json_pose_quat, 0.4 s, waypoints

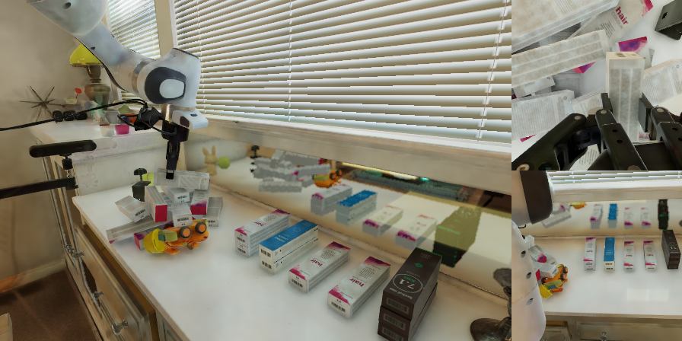R 559 318 147, -10 28 -95, 46 86 21, 28. Camera 215 -469 388, 63 72 -28, 75 -66 -2
{"arm": {"position": [0.559, 0.318, 0.147], "rotation": [0.081, -0.231, -0.961, -0.127], "gripper": 0.028}}

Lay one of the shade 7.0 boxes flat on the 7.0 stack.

{"arm": {"position": [0.539, 0.239, 0.220], "rotation": [0.125, -0.314, -0.915, -0.222], "gripper": 0.000}}
